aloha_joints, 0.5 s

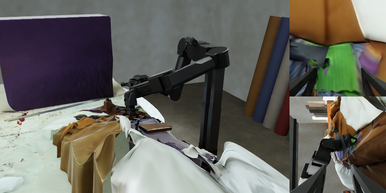R joints -16 0 -9 -102 -78 -31 70, 476 -113 189, 55 82 -14, -8 -11 -99, 44. L joints 75 -9 -108 58 96 64 -61, 567 141 67, 12 35 -93, 17 -93 -32, 76. Camera 1047 1677 831, -33 -88 -34, -94 35 0
[1.315, -0.157, -1.888, 1.007, 1.671, 1.115, -1.071, 0.76, -0.283, -0.008, -0.152, -1.776, -1.370, -0.537, 1.229, 0.44]

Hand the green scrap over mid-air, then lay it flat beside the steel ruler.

[1.316, -0.160, -1.885, 1.008, 1.671, 1.116, -1.066, 1.00, -0.283, -0.008, -0.152, -1.776, -1.370, -0.537, 1.229, 0.44]
